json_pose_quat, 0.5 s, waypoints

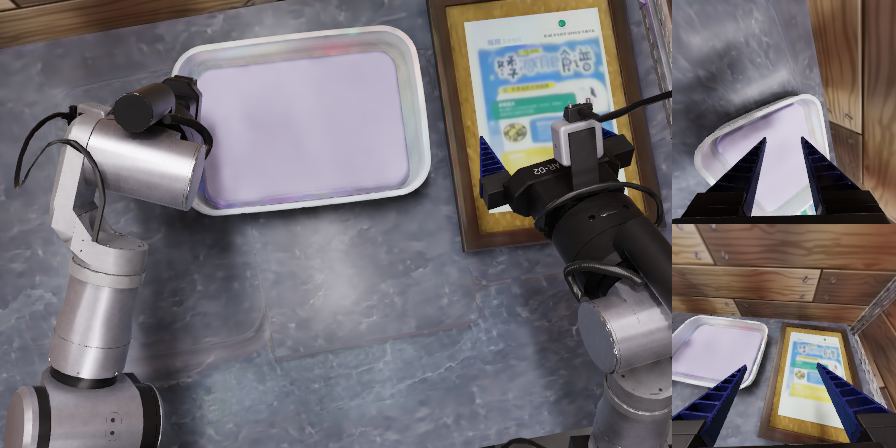R 448 -223 232, 83 11 -55, 12 -99 -1, 103. L 567 180 128, 42 -2 -91, 86 -32 41, 51. Camera 292 32 1011, 11 -2 -99, -18 -98 0
{"right": {"position": [0.448, -0.223, 0.232], "rotation": [0.032, -0.879, -0.054, -0.473], "gripper": 0.103}, "left": {"position": [0.567, 0.180, 0.128], "rotation": [0.135, 0.794, 0.568, 0.168], "gripper": 0.051}}

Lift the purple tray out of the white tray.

{"left": {"position": [0.575, 0.185, 0.127], "rotation": [0.137, 0.776, 0.591, 0.170], "gripper": 0.050}}
